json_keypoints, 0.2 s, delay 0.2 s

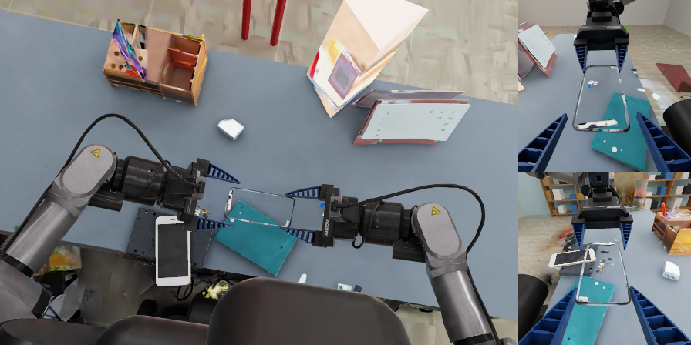R 289 -66 133, -1 95 -32, 100 0 -1, 68. L 288 59 133, -1 -95 -31, -100 0 0, 88. Camera 149 36 1037, 23 -3 -97, 16 -99 7
{"right": {"points": [290.1, -179.7, 171.5, 245.5, -65.9, 134.0, 333.3, -65.8, 132.8]}, "left": {"points": [289.0, 173.7, 169.5, 234.5, 59.6, 133.1, 342.3, 59.2, 132.6]}}

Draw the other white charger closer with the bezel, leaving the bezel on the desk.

{"right": {"points": [286.9, -221.6, 177.6, 258.8, -107.2, 135.9, 328.3, -112.3, 133.3]}, "left": {"points": [294.6, 186.1, 169.1, 244.7, 70.1, 129.8, 355.9, 76.8, 126.7]}}
